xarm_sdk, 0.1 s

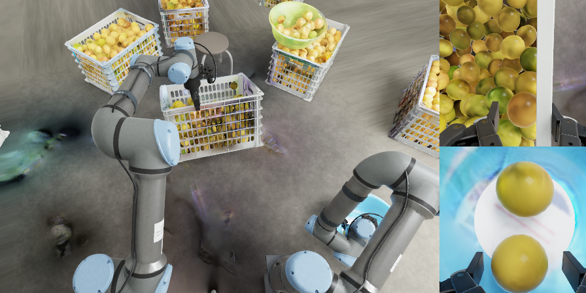R 214 -698 29, 15 -27 -95, -88 -47 0, 81. L 735 43 394, -14 -11 -98, -97 -20 16, 52. Camera -92 -36 1331, 54 -2 -84, -2 -100 1
right.set_servo_cartesian([214.3, -697.9, 29.4, -179.7, -18.2, -61.9])
right.set_gripper_position(787)
left.set_servo_cartesian([734.7, 42.5, 394.1, 170.9, -4.4, -77.4])
left.set_gripper_position(500)

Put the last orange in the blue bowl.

right.set_servo_cartesian([213.3, -697.0, 28.5, -179.7, -18.2, -61.9])
right.set_gripper_position(850)
left.set_servo_cartesian([738.7, 43.8, 396.3, 171.6, -4.5, -77.3])
left.set_gripper_position(487)
